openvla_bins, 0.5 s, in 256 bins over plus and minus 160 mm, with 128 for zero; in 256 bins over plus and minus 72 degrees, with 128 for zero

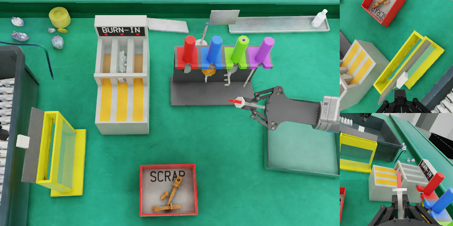R 157 -19 605, -97 -17 19, 17 -99 -3, 8. L -344 46 607, 61 31 73, -60 79 16, 0. Camera 838, 2 -38 -93

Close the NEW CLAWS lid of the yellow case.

128 128 128 128 128 128 0 120 132 135 125 127 126 0
